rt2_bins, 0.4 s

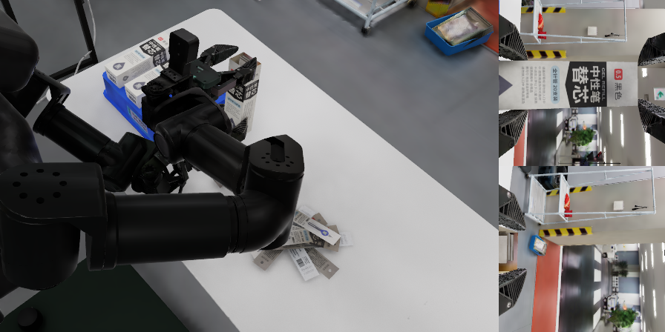R 553 13 295, 98 9 -17, 9 -100 -1, 48. L 525 10 139, 100 2 9, 2 -100 1, 55. Camera -43 -610 1064, 42 43 -80, 72 -69 1

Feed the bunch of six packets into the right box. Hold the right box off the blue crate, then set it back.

0 131 113 141 128 128 128 124 128 128 128 128 128 128 125
